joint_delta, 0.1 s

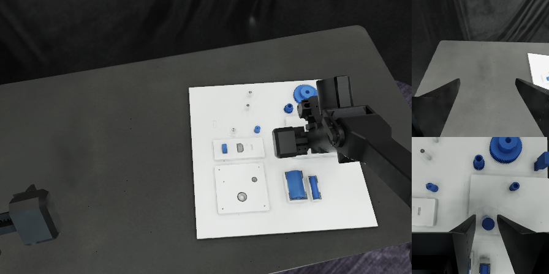R joints -7 109 72 -29 0 0, 434 -305 46, 41 -5 -91, -13 -99 0, 32. L joints -1 71 75 -44 0 -1, 357 241 291, 77 -2 -64, -1 -100 2, 86. Camera 152 -6 749, 44 -10 -89, -25 -97 -1

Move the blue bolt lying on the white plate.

R501507492514501497499
